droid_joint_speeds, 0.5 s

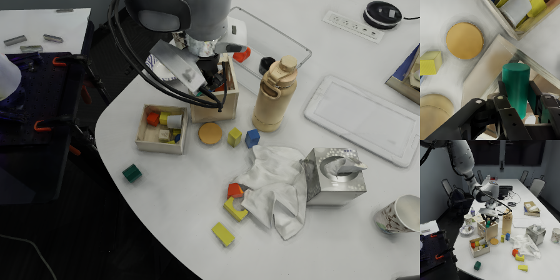R joints -18 30 14 -125 -1 151 -48, 541 -16 175, -4 13 -99, -66 74 12, 29. Camera 538 -476 745, 2 45 -89, 100 -5 0

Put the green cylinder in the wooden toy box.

[0.11, 0.01, 0.05, 0.08, -0.02, -0.08, 0.05, 1.00]
